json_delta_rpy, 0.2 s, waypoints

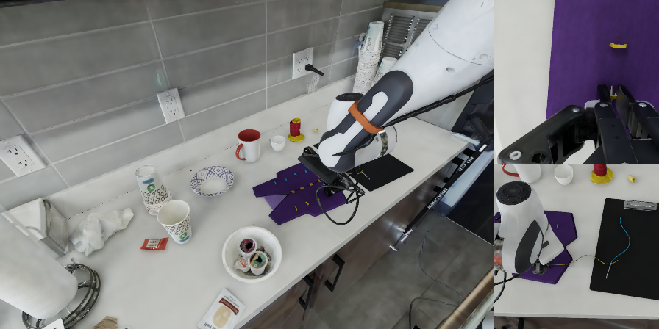R 509 13 18, -1 -1 -100, 100 -2 -1, 13. Camera 159 500 631, 67 -35 -65, -51 -86 -6

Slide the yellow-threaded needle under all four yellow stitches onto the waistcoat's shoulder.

{"arm": {"position": {"x": 0.1, "y": -6.5, "z": 1.0}, "rotation": {"roll": 0.1, "pitch": -0.2, "yaw": -0.3}, "grip": 0.00}}
